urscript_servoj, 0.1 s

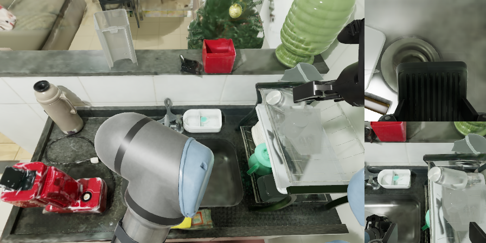R joints -73 -53 -112 -77 81 15, 373 -339 547, 49 -2 -87, -1 -100 2, 88. L joints -121 -142 -124 1 94 -31, 360 -80 -91, 11 0 -99, 0 -100 0, 72. Camera 83 -30 901, 55 -2 -84, -3 -100 1
servoj([-1.2753, -0.9298, -1.9547, -1.3484, 1.4114, 0.2548]) # right
rq_move(0) # right
servoj([-2.1114, -2.4748, -2.1616, 0.0211, 1.6319, -0.5404]) # left
rq_move(45) # left

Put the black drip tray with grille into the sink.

servoj([-2.0915, -2.4882, -2.1365, -0.0343, 1.6059, -0.5224]) # left
rq_move(161) # left
